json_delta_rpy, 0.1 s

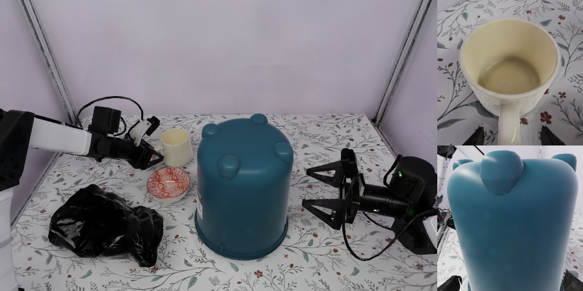R 254 -181 176, 30 95 -4, 95 -30 -2, 94. L 493 214 61, 52 -60 -61, -75 -67 2, 52. Camera -172 4 651, 77 2 -64, 1 -100 -1

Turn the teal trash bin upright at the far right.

{"right": {"position": {"x": 0.5, "y": 0.0, "z": -1.4}}, "left": {"position": {"x": -4.8, "y": 4.4, "z": 9.3}, "rotation": {"roll": 0.3, "pitch": -1.0, "yaw": -1.4}}}
